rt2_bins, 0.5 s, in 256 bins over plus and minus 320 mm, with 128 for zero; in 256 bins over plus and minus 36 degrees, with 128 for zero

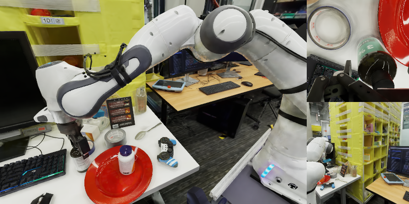R 556 -495 93, 1 2 -100, -18 98 2, 88. Camera 579 -16 533, -55 -68 -49, -78 63 0

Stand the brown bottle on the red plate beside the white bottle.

0 128 128 128 128 128 128 0
